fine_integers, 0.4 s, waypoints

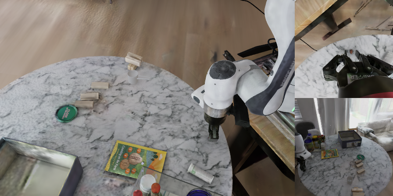R 358 21 24, -10 5 -99, 54 84 -2, 40. Camera 801 377 871, -28 -57 -78, -90 43 0
35753,2066,2441,-8584,-29056,-257,4044

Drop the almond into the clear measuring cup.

36003,2272,1524,-8595,-28975,-343,4024
